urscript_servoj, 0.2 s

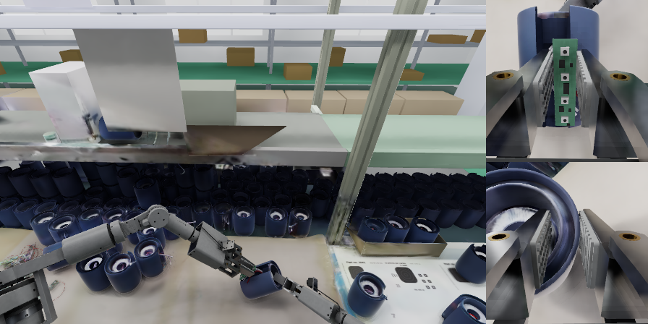R joints -95 79 54 -90 56 -6 21, 471 -123 69, 70 62 -35, 15 -60 -79, 19. L joints 41 90 -46 -71 -77 54 46, 467 -18 135, -6 -75 -66, -100 7 2, 16. Torso joints 154. Base. Camera 54 -2 790, 84 0 -55, 0 -100 0
servoj([-1.6640, 1.3794, 0.9410, -1.5671, 0.9831, -0.1031, 0.3692]) # right
rq_move(195) # right
servoj([0.7106, 1.5634, -0.8115, -1.2429, -1.3514, 0.9444, 0.7967]) # left
rq_move(204) # left
set_torso([0.154])
set_base([0.000, 0.000, 0.0000])

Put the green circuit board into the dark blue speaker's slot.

servoj([-1.6600, 1.3739, 0.9323, -1.5574, 0.9811, -0.1050, 0.3725]) # right
rq_move(255) # right
servoj([0.6652, 1.5876, -0.8341, -1.0993, -1.4669, 0.9880, 0.9251]) # left
rq_move(213) # left
